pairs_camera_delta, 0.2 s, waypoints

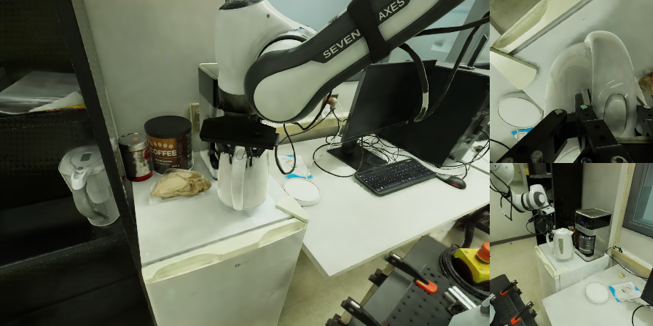R -10 -3 592, -2 69 73, -99 -13 10, 33. Camera 659, 7 -83 -55

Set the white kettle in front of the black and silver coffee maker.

position x=-6 y=+15 z=+7 rotation rx=+0.3 ry=-0.7 rz=+0.9 grip=-33
